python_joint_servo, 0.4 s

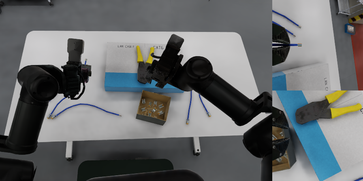R joints -54 -34 60 -95 -140 12 -90, 483 -109 123, 16 1 -99, -46 -89 -8, 22. L joints -27 21 -15 -105 66 74 52, 565 188 122, 66 1 -75, -7 -99 -8, 4. Camera 131 20 862, 40 -7 -92, -2 -100 6
right.servo_j([-0.938, -0.593, 1.042, -1.666, -2.451, 0.211, -1.568])
right.gripper.move(0.022)
left.servo_j([-0.470, 0.370, -0.259, -1.829, 1.155, 1.295, 0.908])
left.gripper.move(0.004)

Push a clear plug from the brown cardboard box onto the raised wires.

right.servo_j([-0.977, -0.663, 1.098, -1.692, -2.619, 0.082, -1.572])
right.gripper.move(0.021)
left.servo_j([-0.590, 0.421, -0.361, -1.861, 1.246, 1.343, 0.949])
left.gripper.move(0.000)
